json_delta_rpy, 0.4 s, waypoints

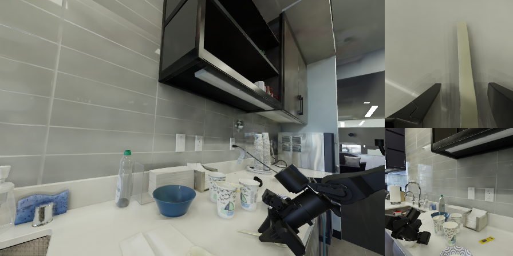R 392 97 14, 64 30 -71, 42 -91 0, 32. Camera 225 553 294, 75 -66 8, -66 -75 6

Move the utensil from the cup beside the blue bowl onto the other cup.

{"arm": {"position": {"x": -0.4, "y": -0.5, "z": 13.0}, "rotation": {"roll": 0.0, "pitch": 0.1, "yaw": 0.0}, "grip": 0.38}}
